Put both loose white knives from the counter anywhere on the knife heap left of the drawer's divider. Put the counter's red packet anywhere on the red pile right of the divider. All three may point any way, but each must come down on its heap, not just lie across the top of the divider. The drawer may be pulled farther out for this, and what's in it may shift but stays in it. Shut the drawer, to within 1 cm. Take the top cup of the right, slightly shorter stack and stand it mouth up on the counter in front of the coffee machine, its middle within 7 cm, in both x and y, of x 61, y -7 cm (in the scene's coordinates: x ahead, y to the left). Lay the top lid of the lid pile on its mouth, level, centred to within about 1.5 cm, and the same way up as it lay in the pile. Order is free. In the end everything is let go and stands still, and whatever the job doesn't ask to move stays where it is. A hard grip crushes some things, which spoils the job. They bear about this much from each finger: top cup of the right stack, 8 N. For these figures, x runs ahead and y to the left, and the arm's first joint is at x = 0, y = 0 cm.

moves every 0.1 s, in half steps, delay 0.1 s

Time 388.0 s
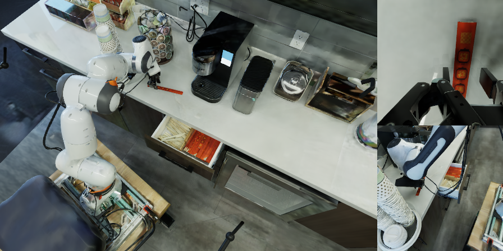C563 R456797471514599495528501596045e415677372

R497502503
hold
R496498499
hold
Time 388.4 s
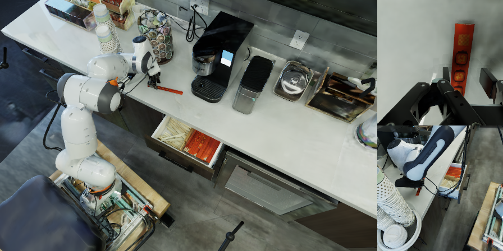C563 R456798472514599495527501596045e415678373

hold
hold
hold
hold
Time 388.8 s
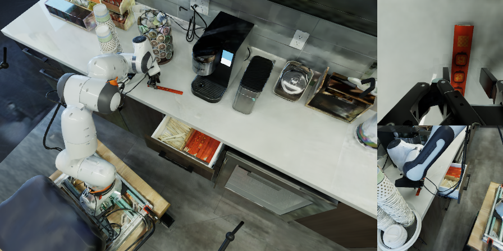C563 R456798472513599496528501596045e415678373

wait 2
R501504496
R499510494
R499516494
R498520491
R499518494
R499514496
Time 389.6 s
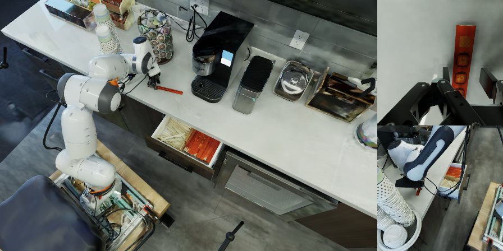C563 R456799472513599495528501596045e415678373

R501510496
R500506498
R500506498502500498460
R500506498500500498460
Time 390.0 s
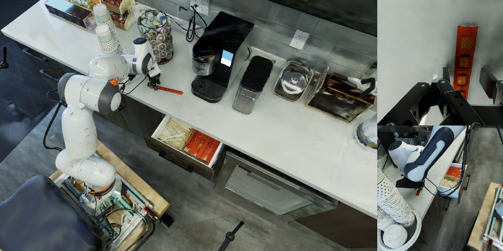C563 R456800472513599496528501596043e415678373

R501504496500500498460
R501502496500500498469
R499496494500500498478
R499496494498500498481
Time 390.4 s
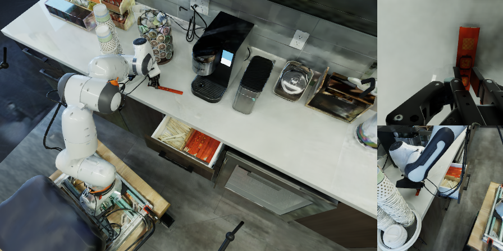C563 R456800472513599496528500596019e415678373

R499496494498500498481
R499496494498500498481
R499496494
R499496494
R499496494
R499496494
R498460491
R496426489
R496428489
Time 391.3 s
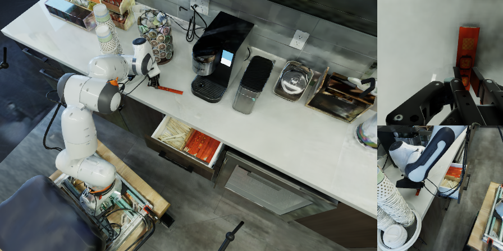C563 R456799471514599496528500596019e415677372

R496444489
R496472491
R495492493
R497500495
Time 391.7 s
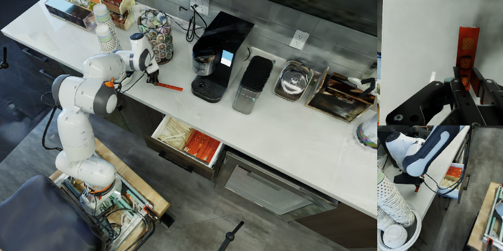C563 R456791471515599497528499596019e413674369

hold
hold
hold
R499496504
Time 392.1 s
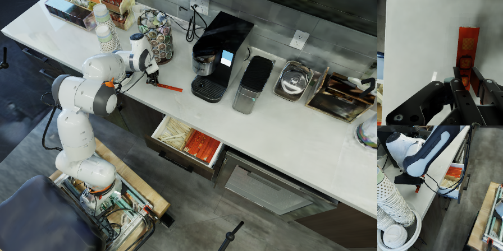C563 R455791470514599496528500596019e413674368

R501496504
R501496504
R501496504
R501498504
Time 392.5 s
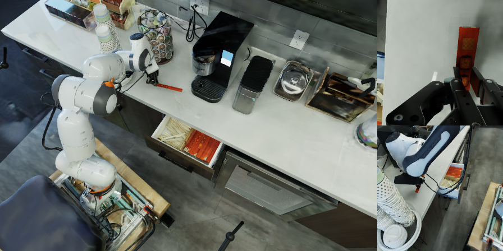C563 R455791470514599495528500596019e413674368

hold
hold
hold
hold
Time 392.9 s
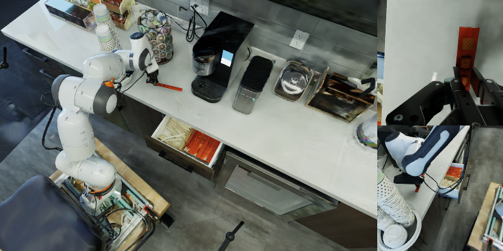C563 R455790470514599496528500596019e413674368

hold
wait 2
R512502474500492502490
R525502446499482504490
R537502420499474504490
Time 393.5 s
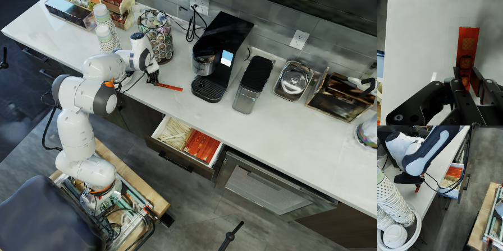C563 R456790469514599495525501597019e413674368

R529498427502478502490
R528494420503476503490
R525494416505472503490
R528494406505468503490
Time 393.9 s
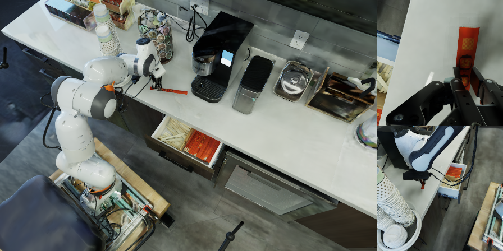C563 R462791460512599494514504599019e414672363

R522496423506476501490
R521496419506476501490
R521496417504474501490
R527496408503470503490
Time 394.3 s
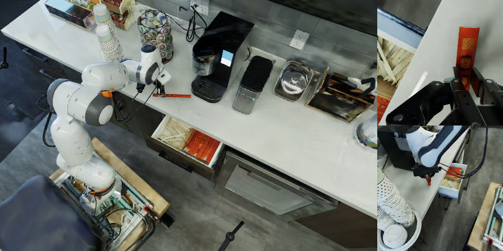C563 R466791450510599495502504600019e414669358

R521494425504476501490
R524494423506474501490
R523494419506472501490
R527496410506468501490
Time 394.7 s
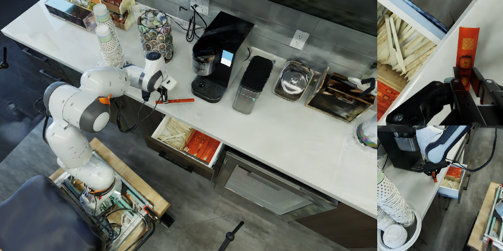C563 R472791438508600496486505599019e413666351

R521496427504476499490
R524496423504476499490
R524496421504472499490
R528496412506470501490
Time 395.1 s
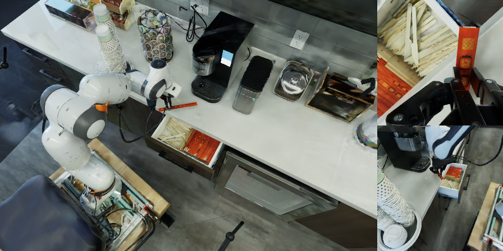C563 R477791427507600497473505596019e412664345

R522496429506476499490
R523494427506476499490
R524496423504472499490
R528496414504470499490
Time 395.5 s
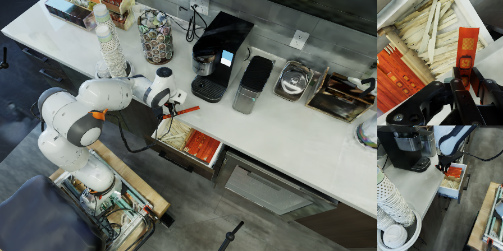C563 R481791416505600497460504592019e411663341

R524496432504476499490
R525496428504476499490
R525496426504472499490
R530496414504470499490
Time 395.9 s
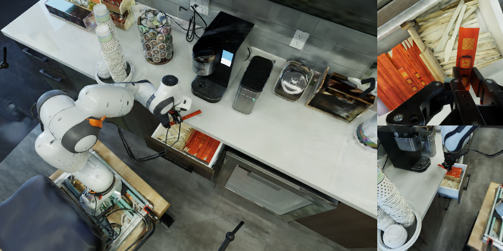C563 R486791405503600498448504585019e411662337

R522496431504476499490
R522496429502476498490
R523496425502472498490
R527496416502470500490
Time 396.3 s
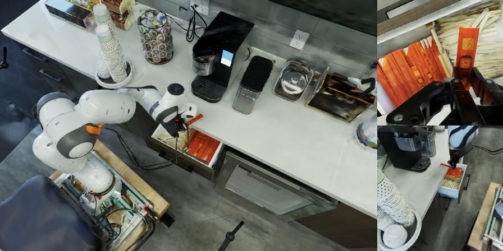C563 R491791396502600498438503579019e410662334

R522496429502476498490
R523496427502476500490
R521494425502474500490
R525494416500470500490
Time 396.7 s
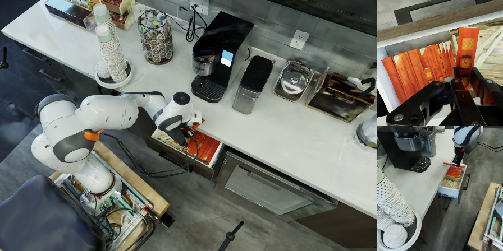C563 R497791384501600499427502568019e411662331

R518494430502476500490
R520498429500476502490
R521502425498474502490
R526504422498472502490
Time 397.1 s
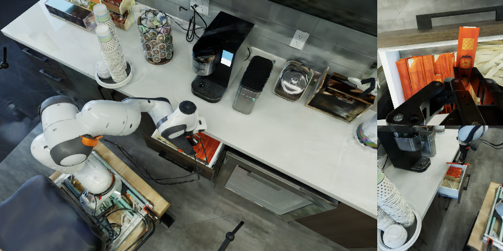C563 R501791373499600499418500558019e411662329

R527526426491478504490
R528550432486484509490
R523552452484490507490
R530568478482494506490
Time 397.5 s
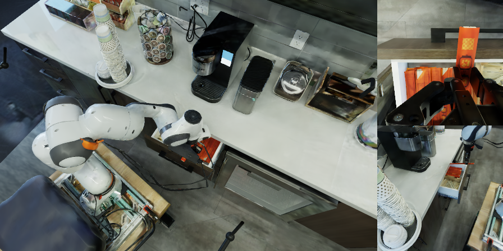C563 R503794363496600496413498549019e414662329

R533580499480498506490
R531566507485500505490
R541560534492500500490
R551550557499502496490
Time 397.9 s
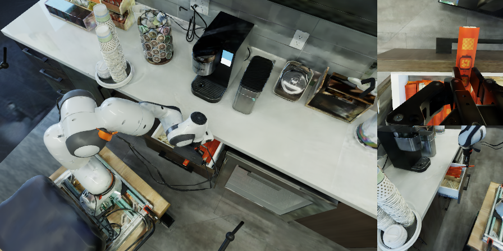C563 R505803361491599489412498548019e422665338

R552540561502500492490
R554540570504500493490
R555540574506500491490
R554538570506500491490
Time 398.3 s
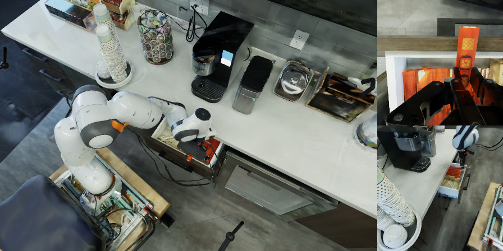C563 R510809370492599490413498549019e428669346

R553548565510500490490
R551556563513500487490
R541568546520500484490
R531576528524500483490
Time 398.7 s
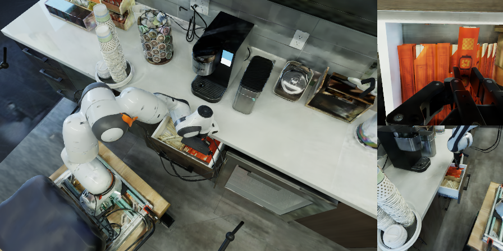C563 R516814380496600496413499549019e433673352

R523578509527500481490
R513578497527500481490
R506554491518500486490
R502530490509500490490
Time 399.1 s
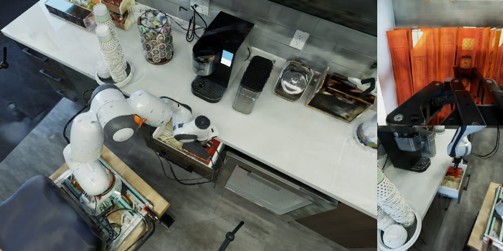C563 R519824384502600508413498549019e439678354

R503510495504500493515
R502500500504500493515
R500498500501500494515
R498498498501500494507
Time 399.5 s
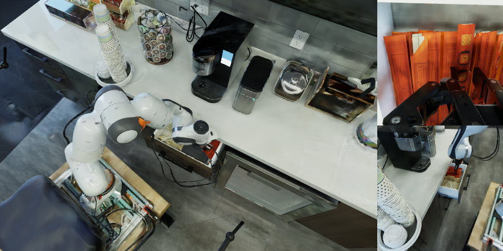C563 R520828384505599512412498548030e442679353

R497498495
R495498495
R497496495
R497494497
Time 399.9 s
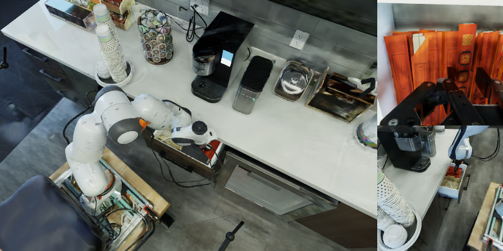C563 R520829383507599512413500548034e442679353

R498494500
R498494500
hold
R493466494
